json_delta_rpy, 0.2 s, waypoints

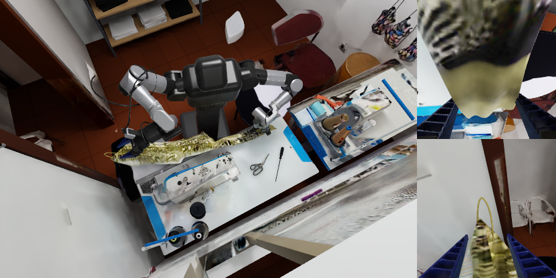R 335 -526 545, 23 -95 -22, -96 -19 -20, 64. L 177 359 67, -8 25 -97, -97 -25 2, 83. Camera 743 -173 1588, -35 7 -93, 20 98 0

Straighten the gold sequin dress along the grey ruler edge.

{"right": {"position": {"x": -4.1, "y": -3.5, "z": -63.9}, "rotation": {"roll": 4.0, "pitch": 1.3, "yaw": -0.4}, "grip": 0.27}, "left": {"position": {"x": -7.6, "y": 33.0, "z": 0.8}, "rotation": {"roll": 3.4, "pitch": 0.9, "yaw": 0.1}, "grip": 0.41}}
